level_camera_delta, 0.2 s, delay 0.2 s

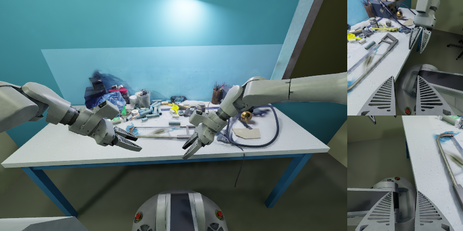R 48 502 466, -57 82 -2, 7 7 100, 57. L -162 408 427, 60 74 30, 45 0 -89, 57. Base. Camera 577, -1 54 84, 100 1 0

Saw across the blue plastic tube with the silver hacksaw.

R500500500500500500501 L500500500500500500501 B519501500
